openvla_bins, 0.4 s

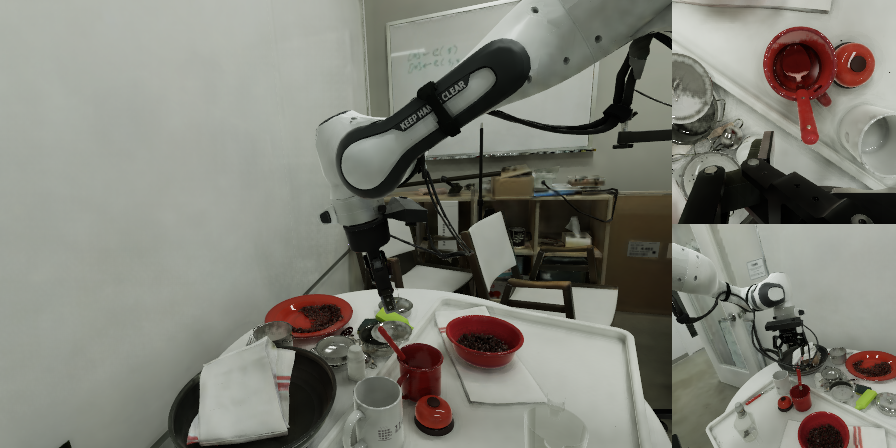R 95 144 671, 29 93 22, 2 22 -97, 84. Camera 527, -8 -97 -24

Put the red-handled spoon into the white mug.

122 135 133 128 123 124 255
